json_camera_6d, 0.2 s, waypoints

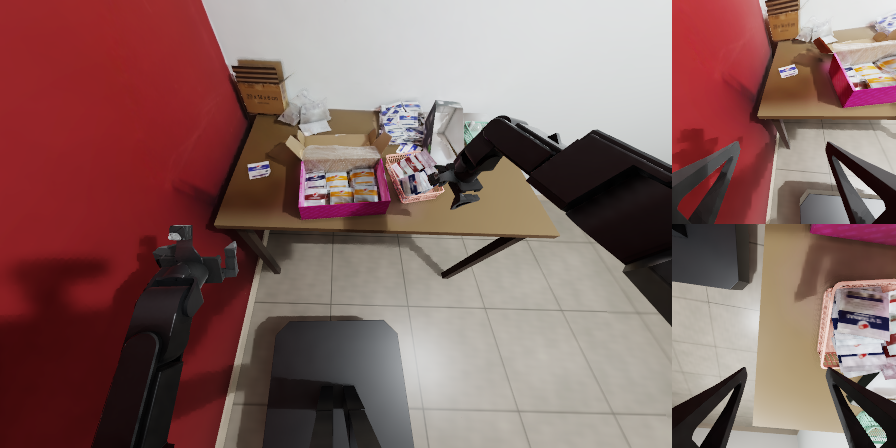R 358 -92 640, -2 50 87, -15 -86 49, 90. L -297 52 475, -14 -48 87, 98 3 17, 99. Base. Camera 637, 2 -50 -87
{"right": {"position": [0.358, -0.092, 0.640], "rotation": [-0.989, 0.122, -0.088, -0.150, -0.860, 0.488], "gripper": 0.090}, "left": {"position": [-0.297, 0.052, 0.475], "rotation": [0.107, -0.879, -0.464, 0.985, 0.030, 0.170], "gripper": 0.099}, "base": [0.000, 0.000, 0.000]}

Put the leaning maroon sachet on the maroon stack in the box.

{"right": {"position": [0.358, -0.092, 0.640], "rotation": [-0.989, 0.121, -0.089, -0.149, -0.860, 0.488], "gripper": 0.089}, "left": {"position": [-0.297, 0.052, 0.476], "rotation": [0.106, -0.879, -0.465, 0.985, 0.029, 0.169], "gripper": 0.099}, "base": [0.009, 0.000, 0.004]}
